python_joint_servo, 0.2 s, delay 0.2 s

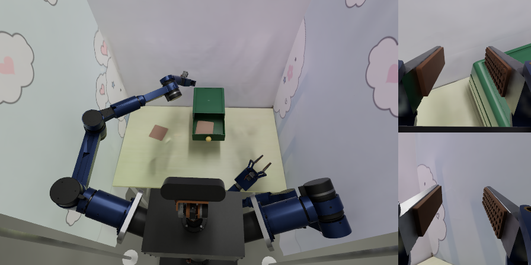R joints 117 -104 46 -50 -146 -40, 312 -330 219, 55 -66 51, -65 -72 -23, 46. L joints -6 75 -52 -74 46 -47, 769 81 298, 67 -24 -71, -33 -94 0, 45. Camera -187 -29 1282, 52 3 -85, 4 -100 -1
right.servo_j([2.044, -1.810, 0.806, -0.875, -2.541, -0.699])
right.gripper.move(0.046)
left.servo_j([-0.107, 1.305, -0.905, -1.286, 0.795, -0.812])
left.gripper.move(0.045)

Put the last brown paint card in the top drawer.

right.gripper.move(0.045)
left.servo_j([0.060, 1.385, -0.902, -1.050, 1.033, -0.730])
